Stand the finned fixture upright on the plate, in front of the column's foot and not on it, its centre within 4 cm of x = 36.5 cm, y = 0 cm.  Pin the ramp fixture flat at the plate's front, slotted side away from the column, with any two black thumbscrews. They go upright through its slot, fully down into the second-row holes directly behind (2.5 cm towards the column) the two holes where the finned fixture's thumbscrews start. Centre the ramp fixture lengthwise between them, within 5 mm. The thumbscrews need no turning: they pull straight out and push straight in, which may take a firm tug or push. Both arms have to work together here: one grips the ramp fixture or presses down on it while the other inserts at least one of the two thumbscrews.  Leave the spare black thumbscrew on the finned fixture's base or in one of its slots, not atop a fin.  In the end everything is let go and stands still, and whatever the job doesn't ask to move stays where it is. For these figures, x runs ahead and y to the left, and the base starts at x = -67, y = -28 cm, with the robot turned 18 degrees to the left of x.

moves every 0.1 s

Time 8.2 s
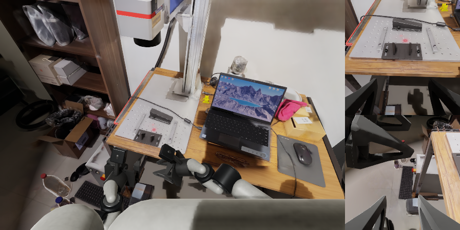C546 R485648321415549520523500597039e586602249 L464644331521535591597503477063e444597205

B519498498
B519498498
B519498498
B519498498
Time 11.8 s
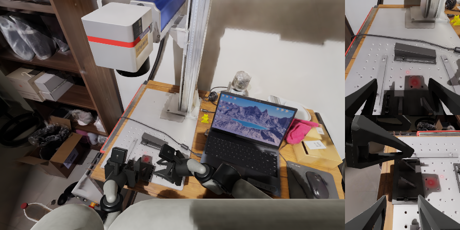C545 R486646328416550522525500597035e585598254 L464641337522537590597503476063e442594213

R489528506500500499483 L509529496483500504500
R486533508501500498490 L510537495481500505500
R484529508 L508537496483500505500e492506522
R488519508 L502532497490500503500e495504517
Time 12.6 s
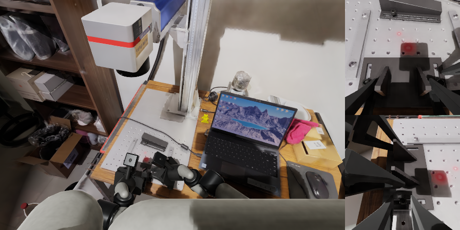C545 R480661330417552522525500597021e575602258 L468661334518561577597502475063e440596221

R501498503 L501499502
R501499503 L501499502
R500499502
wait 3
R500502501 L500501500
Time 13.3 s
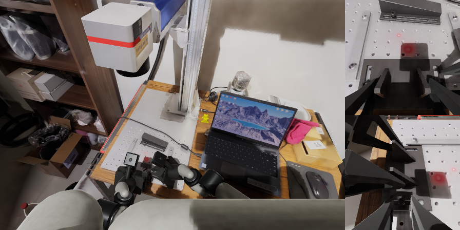C545 R480661331417551522525499597021e575602258 L468661335518560578597503475063e440596221

R498504500 L500503501
R498506499 L500504501
R498506498 L499505501
R498505498 L500505501
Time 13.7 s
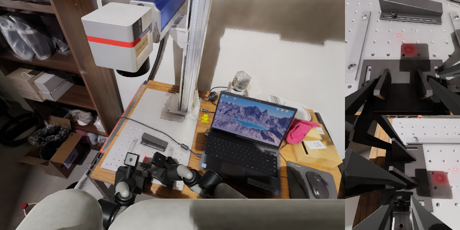C545 R479662331417551522525499597021e574603258 L468662335518560578597503475063e440597222

R498505499 L500504502
R498504499 L500503501
R499503499
R500502499500501500492 L500502499500501500492
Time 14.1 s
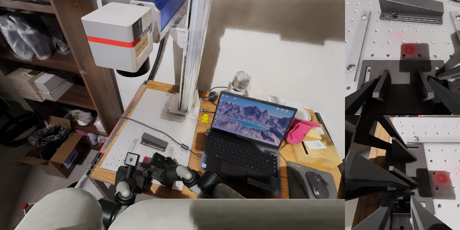C545 R479663331417551522525499597019e573603258 L468662336518560578597503475062e440597222

R500502499500501500492 L500502499500501500492
R500502499500501500488 L500502499500501500485
R501501500500501500491 L500501500500501500485
R501501501500500500493 L500501500500500500485
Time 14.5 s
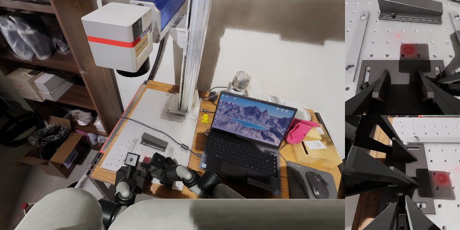C545 R478663331417551522525499597008e573603258 L468662336519559578597503475052e440597222

R501501501500500500495 L499501500500500500492
R501501500500500500495 L499501499500500500492
L499501499500500500492
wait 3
R500499499
R500496498
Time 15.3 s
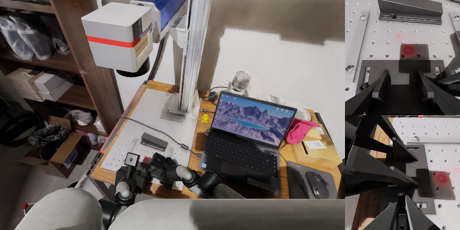C545 R478663331417551522525499597008e573603258 L468662336519559578597503475052e440597222

R500493499
R500492499
R501485498
R502481497
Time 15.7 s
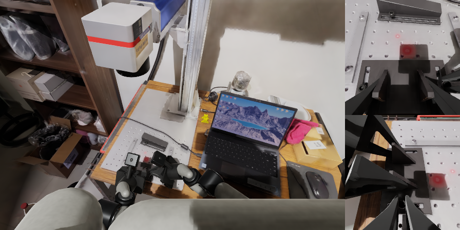C545 R480659332417552523526498597008e576602257 L468662336519559578597502474052e440597222

R519483496 L499499499
R535489493 L499498498
R549497491 L499495498
R549498490 L499494500
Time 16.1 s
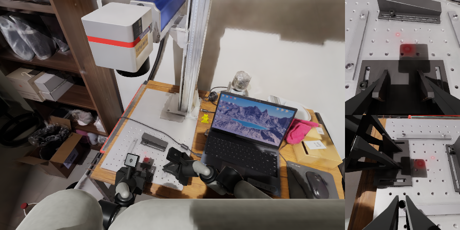C545 R493655332418552525527497596008e585598255 L468662335519559578597502475052e440597222

R537499487 L501485506
R529499489 L502477511
R513497491 L511470526
R501496493 L516469538
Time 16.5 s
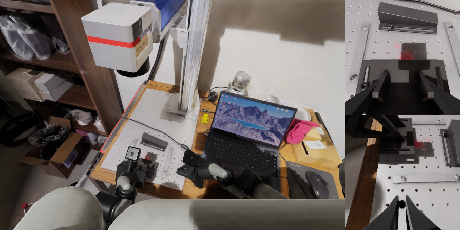C545 R506656329418553524526497596008e594593252 L471656339519561577597502474052e440597225

R494496495 L523476547
R494496496 L525482552502501500490
R495496496 L528490555
R495496496 L530492557502501501490e533516550
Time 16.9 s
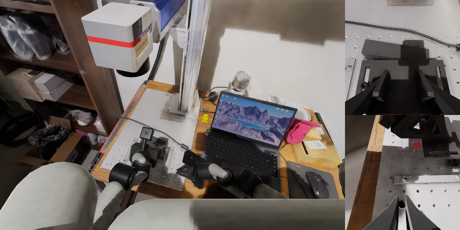C545 R506655329418552523526498597008e594593252 L481652358520561577596502473052e446603243

R496497497 L535492557e539513549
R497499498 L537492556502501499490
R498499499 L538491557
L535489559502502499490
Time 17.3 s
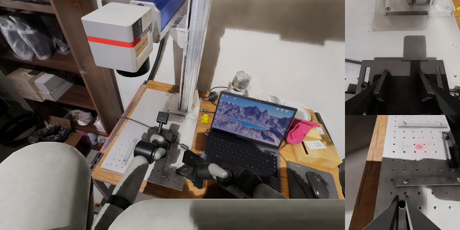C545 R505655329417552523525498597008e594593252 L495654378521562576596502472052e459605262

L534491556502502499490
L532494554503502499490e536486549
L526506540e533487537
L520514527
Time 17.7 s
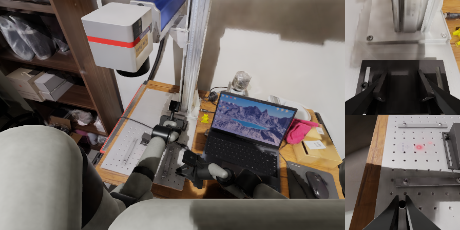C545 R505655329417552523525498597008e594593252 L506655394523560577595502470052e471601279

L511517516
L505515511
L503505509
L503500506
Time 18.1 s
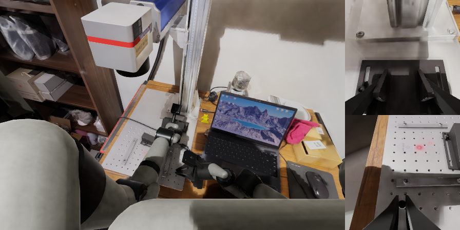C545 R505655329417552522525498597008e594593252 L508663398523560577595502470052e476597285

L501502503
L500505502
L499504501
L499503499
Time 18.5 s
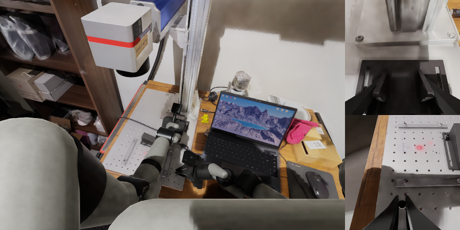C545 R505655329417551522525498597008e594593252 L508663399523558578595502470052e476596287

L500503498
L500502498
L500502498
L500502498
L501502499
L501502499
L500502499
L499502499
L500502499
L500502499
L500502499
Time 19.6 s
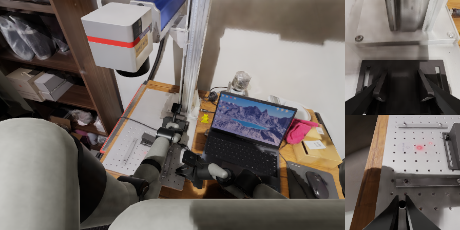C545 R505654329417551522525498597008e594593252 L508663399523559578595502470052e476596287

L500502499499500500517
L500502499499500500517
L499500500500500500514
L499495503
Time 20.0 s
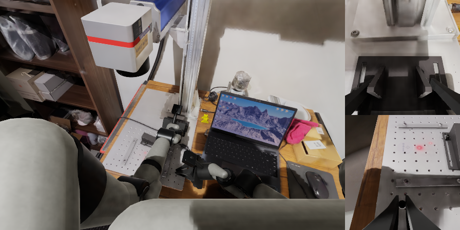C545 R505654329417551522525498597008e594593252 L509664398524560576595501469067e476597286

L499496503
L499497502
L500497503
L499487495
L499477488
L496472482500502501492
